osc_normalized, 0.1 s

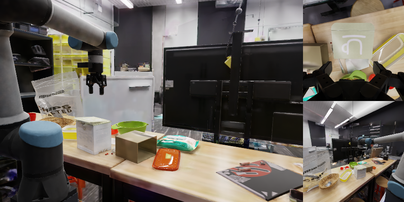R 427 155 301, 1 0 -100, 23 97 0, 85. Camera -403 -569 396, 89 43 -12, 43 -90 2

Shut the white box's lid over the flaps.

done
